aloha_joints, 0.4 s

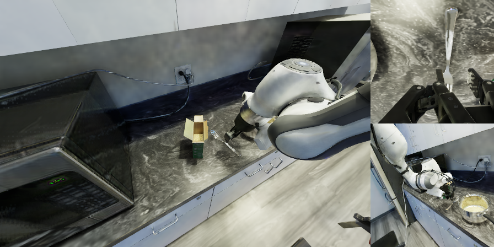R joints 11 31 -1 -122 -7 172 9, 636 119 66, 31 4 -95, -11 99 0, 38. Camera 405 431 484, 68 -29 -67, -46 -88 -8
[0.193, 0.542, -0.021, -2.135, -0.120, 3.004, 0.165, 0.44]

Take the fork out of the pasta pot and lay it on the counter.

[0.181, 0.326, 0.000, -2.242, -0.109, 2.865, 0.147, 0.99]
